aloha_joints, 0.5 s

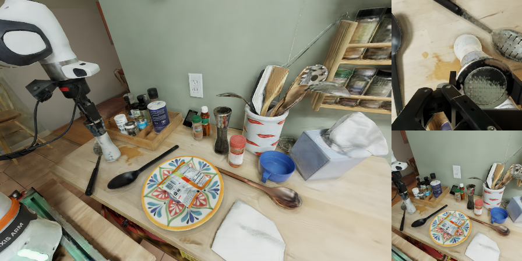R joints 7 -34 7 -163 5 131 20, 323 82 173, 0 0 -100, 20 98 0, 64. Camera 106 -493 449, 68 43 -59, 48 -87 -8
[0.131, -0.592, 0.126, -2.854, 0.094, 2.294, 0.350, 0.73]

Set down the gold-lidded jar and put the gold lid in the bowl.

[0.131, -0.597, 0.131, -2.861, 0.091, 2.296, 0.355, 1.00]
